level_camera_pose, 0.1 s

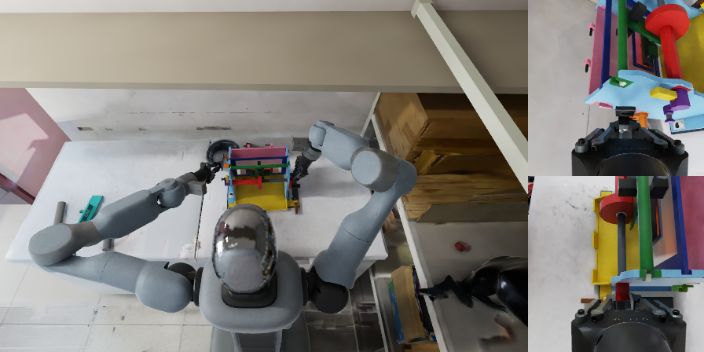R 123 1002 664, -26 97 1, -4 -2 100, 22. L -199 962 715, 45 46 77, 2 85 -52, 16. Camera 1177, -1 83 56, 100 1 0
R531750416474597501496498600022 L450741429545546577502585448016

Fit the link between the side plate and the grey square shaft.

R531750416474597501496498600000 L450742428545541579502588453000
